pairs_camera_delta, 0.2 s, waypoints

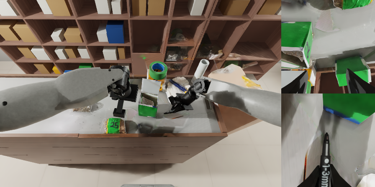R 187 95 778, -48 62 62, -30 -79 54, 15. L -62 16 633, 4 30 95, -99 -13 8, 56. Base. Camera 727, 0 -56 -83

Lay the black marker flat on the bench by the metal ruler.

R: position x=+34 y=-11 z=-5 rotation rx=+0.2 ry=+0.6 rz=+0.3 grip=-5 | L: position x=+1 y=+1 z=+0 rotation rx=-0.2 ry=+0.0 rz=+0.1 grip=-1 | base forward=+0 left=+0 turn_left=+0.0
